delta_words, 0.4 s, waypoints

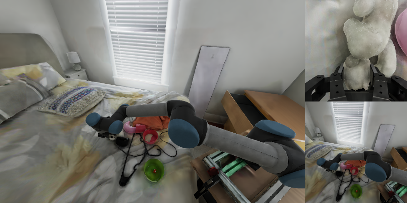R -297 686 514, 8 94 33, 95 -17 27, 39. Camera 696, 2 57 82, 100 -3 0

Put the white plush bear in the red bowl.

R left 2 up 12 tipaway 0 close 39
